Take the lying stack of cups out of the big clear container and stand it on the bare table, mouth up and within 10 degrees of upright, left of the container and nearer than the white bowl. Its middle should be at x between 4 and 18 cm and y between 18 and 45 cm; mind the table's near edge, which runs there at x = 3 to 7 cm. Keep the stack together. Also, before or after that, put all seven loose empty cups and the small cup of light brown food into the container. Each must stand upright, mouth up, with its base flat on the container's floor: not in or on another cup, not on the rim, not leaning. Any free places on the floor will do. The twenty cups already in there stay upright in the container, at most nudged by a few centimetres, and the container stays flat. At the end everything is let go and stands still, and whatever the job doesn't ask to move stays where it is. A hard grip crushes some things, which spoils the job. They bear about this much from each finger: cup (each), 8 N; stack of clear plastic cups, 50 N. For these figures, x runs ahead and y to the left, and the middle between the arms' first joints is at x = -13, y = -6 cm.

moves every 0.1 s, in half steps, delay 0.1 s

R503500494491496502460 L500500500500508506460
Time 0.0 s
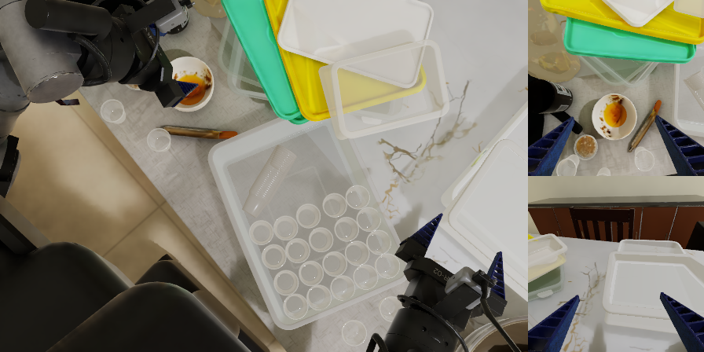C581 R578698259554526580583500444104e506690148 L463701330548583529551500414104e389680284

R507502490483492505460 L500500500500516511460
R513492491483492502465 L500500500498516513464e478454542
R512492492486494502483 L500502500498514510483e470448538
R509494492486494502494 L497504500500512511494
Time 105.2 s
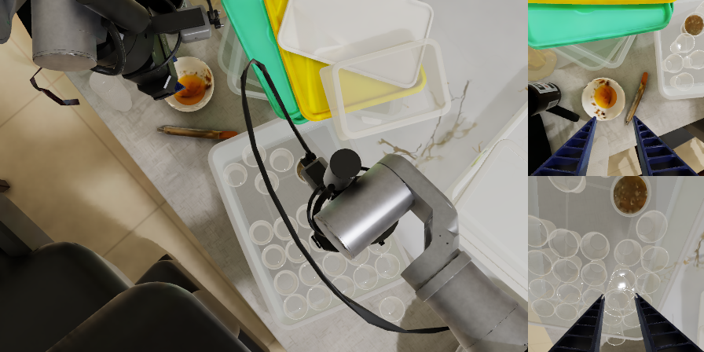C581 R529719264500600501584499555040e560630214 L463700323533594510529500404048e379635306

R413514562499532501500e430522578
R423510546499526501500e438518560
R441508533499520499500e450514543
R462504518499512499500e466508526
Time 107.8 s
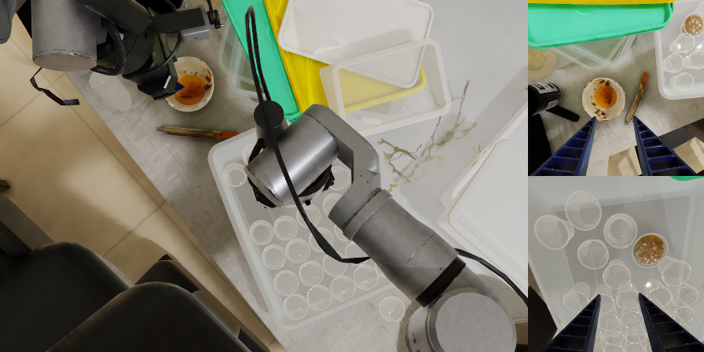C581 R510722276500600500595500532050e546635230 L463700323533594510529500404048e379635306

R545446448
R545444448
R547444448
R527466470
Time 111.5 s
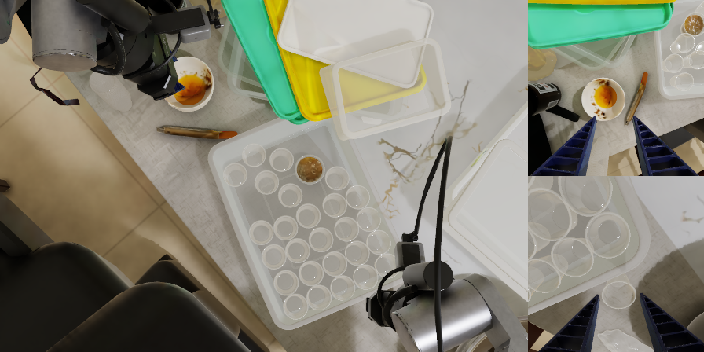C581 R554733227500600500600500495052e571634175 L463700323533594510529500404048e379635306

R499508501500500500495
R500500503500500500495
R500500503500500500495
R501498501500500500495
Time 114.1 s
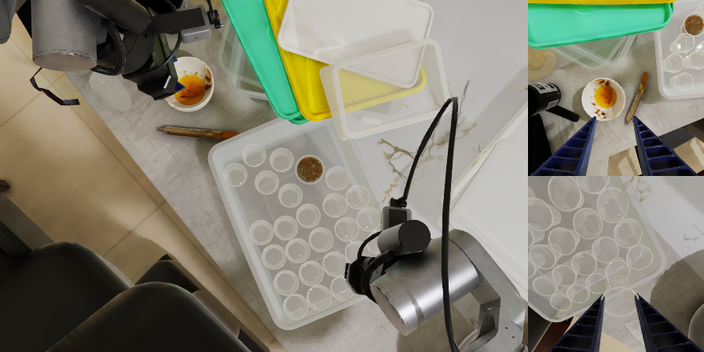C581 R541717242498600501599502485040e570630189 L463700323533594510529500404048e379635306

R410514594500524503500e460522613
R397512589499526501500e446520615
R391512582497526500500e436514611
R390512569499522499500e428510602
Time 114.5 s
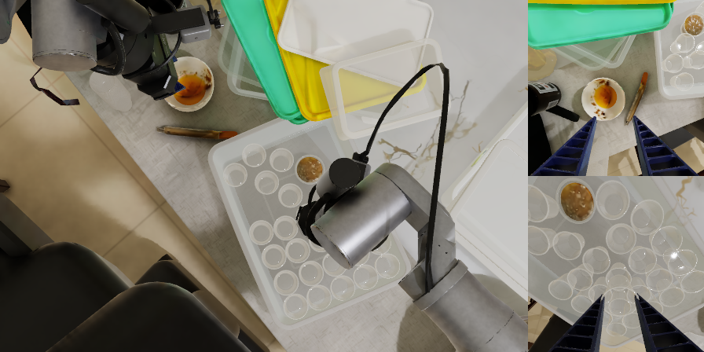C581 R521719260496600501594504466040e561634212 L463700323533594510529500404048e379635306

R394512557499520496500e424508589
R403510543499520496500e425506575
R418510532499516496500e433504557
R438508522499512496500e447502540
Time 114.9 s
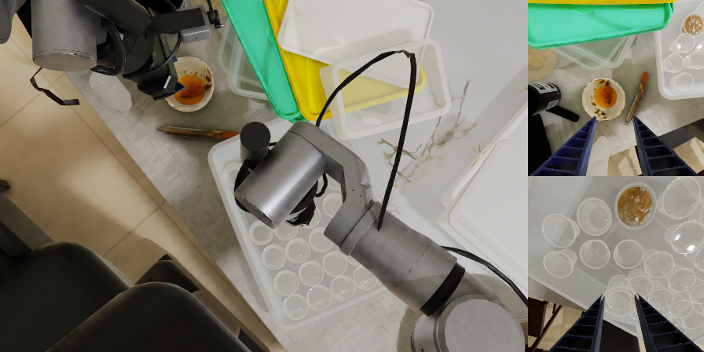C581 R499722271498600501588502452040e547635229 L463700323533594510529500404048e379635306

R464504511500506497500e468500524
R488502505e488500508
hold
hold
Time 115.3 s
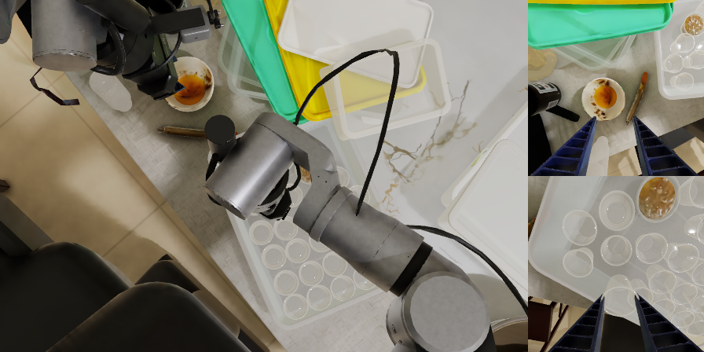C581 R493722273500600500586500449040e540636233 L463700323533594510529500404048e379635306

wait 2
R500532500
R499560499
R499566493
R499540496
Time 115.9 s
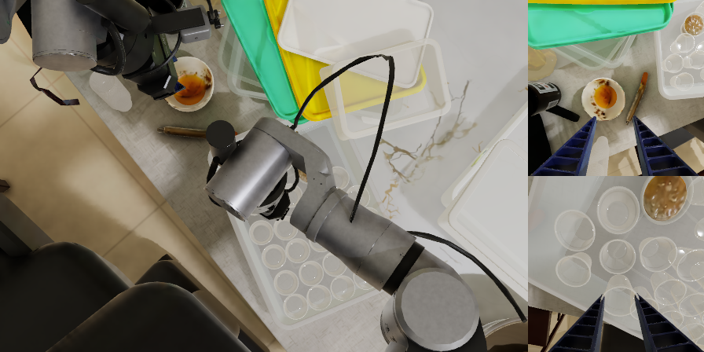C581 R493730273500600501586500449040e539639234 L463700323533594510529500404048e379635306

R500522497
R500510500499500501514
R499504499499500501507
hold
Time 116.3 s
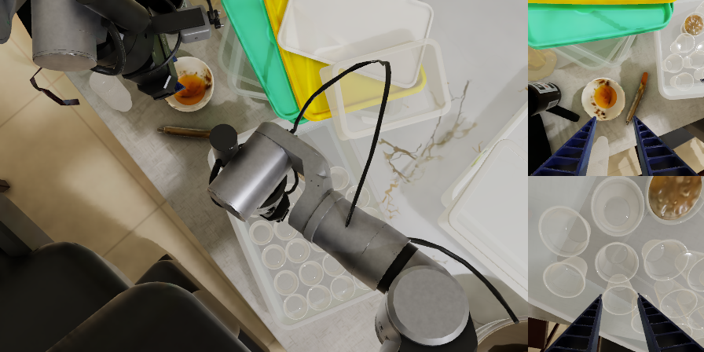C581 R493734273500600500586500449044e538642233 L463700323533594510529500404048e379635306

hold
hold
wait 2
R499470499
R500440500
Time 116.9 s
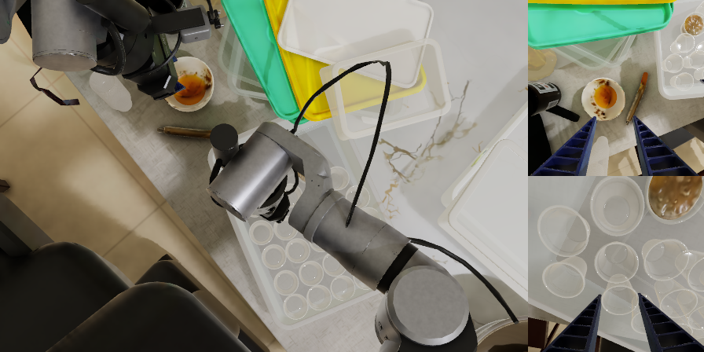C581 R493733272500600500586500449047e539641233 L463700323533594510529500404048e379635306

R524424494
R545424481
R533454486
R509484498
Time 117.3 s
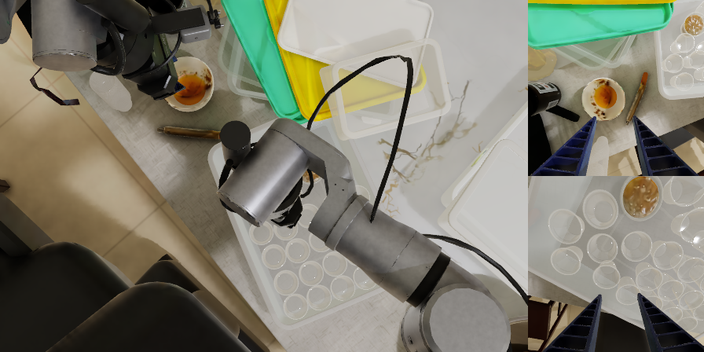C581 R498720269499600500586500448047e544635231 L463700323533594510529500404048e379635306

hold
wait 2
R506498500e501498499
R513496499501496501500e512500489
R527494497504490504500e525502477
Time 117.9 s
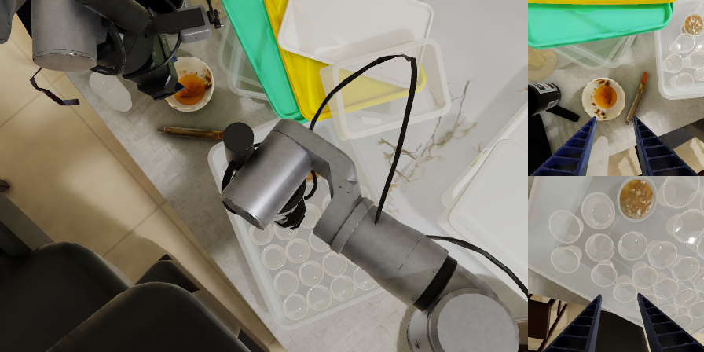C581 R498719269499600500586501449047e546633229 L463700323533594510529500404048e379635306

R540494493504486507500e540504463
R550492486505482509500e546504452
R559490481508480509500e553504440
R568488476510476507500e555502430
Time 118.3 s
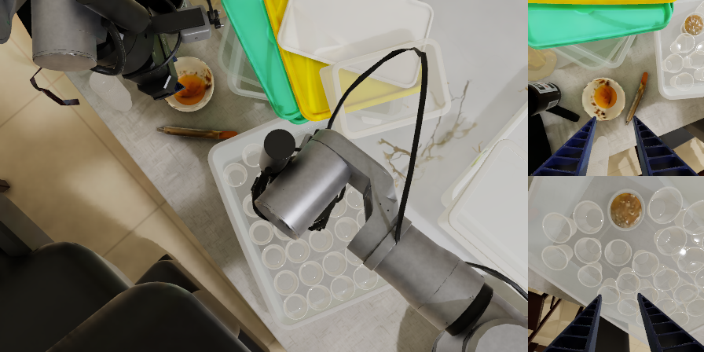C581 R507717267494600504592507460047e554634221 L463700323533594510529500404048e379635306

R573488470511474506500e553500421
R578488464511472503500e550498413
R580488457511472500500e545496407
R578486449511472498500e538494402
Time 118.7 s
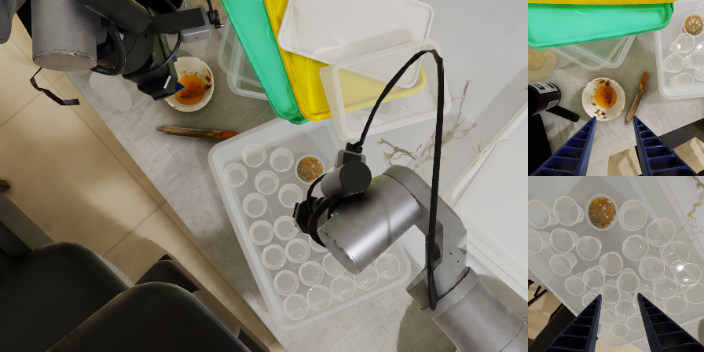C581 R523714261490599510597512481047e565633205 L463700323533594510529500404048e379635306

R577486445512472495500e529490402
R572488442510472493500e522486406
R565488443507472490500e515484413
R557490444505474490500e507482422
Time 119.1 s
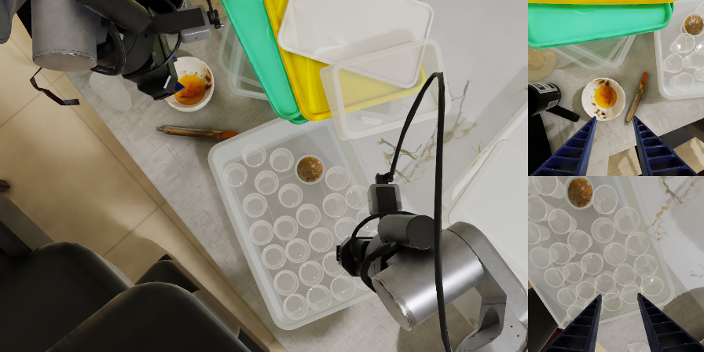C581 R537712251491598515600509501047e570631187 L463700323533594510529500404048e379635306

R547490448503478492500e503482432
R539492456503482492500e499484443
R527494467502486493500e499488460
R514496479500492497500e498492477
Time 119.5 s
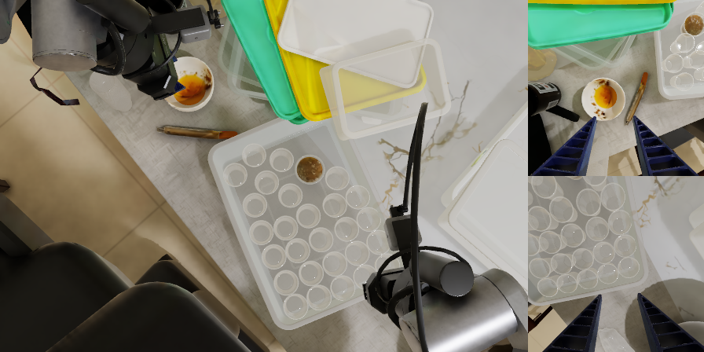C581 R548709241495598517598501519047e571627173 L463700323533594510529500404048e379635306

R506498492e499498490
hold
hold
hold
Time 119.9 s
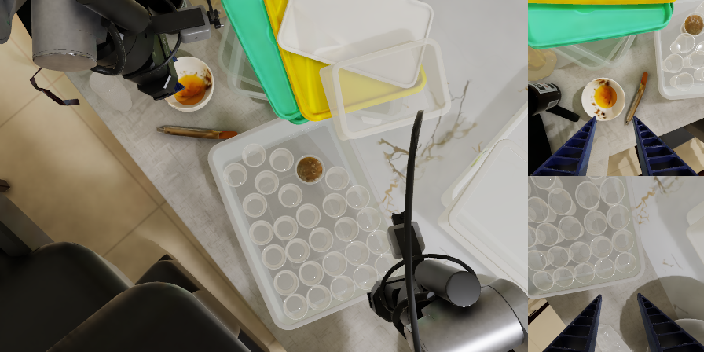C581 R550709239496598517598500521047e571626170 L463700323533594510529500404048e379635306

hold
hold
hold
hold
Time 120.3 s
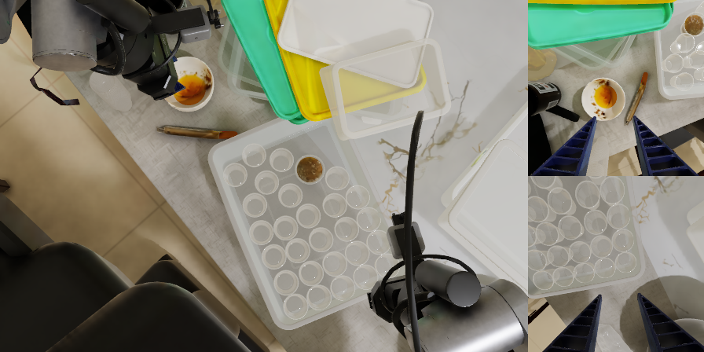C581 R550709239496598517598501521047e571626170 L463700323533594510529500404048e379635306

hold
hold
hold
hold
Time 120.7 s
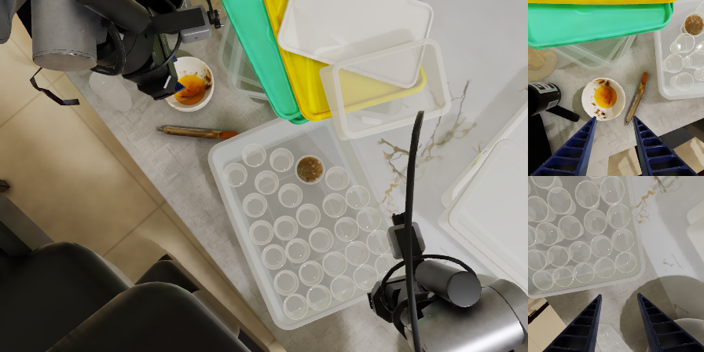C581 R550709239496598517598501521047e571626170 L463700323533594510529500404048e379635306

hold
hold
hold
hold
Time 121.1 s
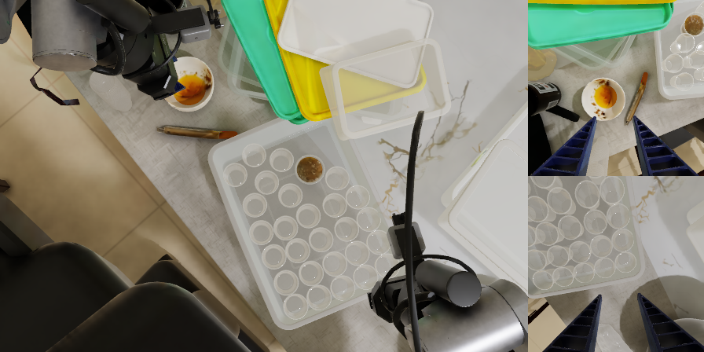C581 R550709239496598517598501521047e571626170 L463700323533594510529500404048e379635306

done
